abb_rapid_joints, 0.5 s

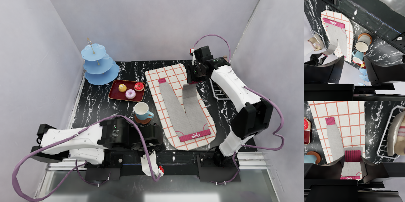R joints 19 100 94 -51 5 6, 402 -186 196, 56 9 -83, 18 -98 1, 53. L joints -86 72 80 -76 -4 72, 55 54 238, 10 -39 -92, -35 85 -39, 69. Camera -124 33 850, 51 2 -86, 0 -100 -3
T_ROB_R: MoveAbsJ [18.8,99.8,93.9,-50.9,4.7,6.0], vmax, fine, tool0;
T_ROB_R: g_MoveTo 53.1;
T_ROB_L: MoveAbsJ [-86.2,71.6,80.0,-75.7,-3.5,72.3], vmax, fine, tool0;
T_ROB_L: g_MoveTo 69.3;

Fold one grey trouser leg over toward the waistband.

T_ROB_R: MoveAbsJ [22.2,81.0,72.8,-43.1,6.3,8.1], vmax, fine, tool0;
T_ROB_R: g_MoveTo 42.0;
T_ROB_L: g_MoveTo 69.9;
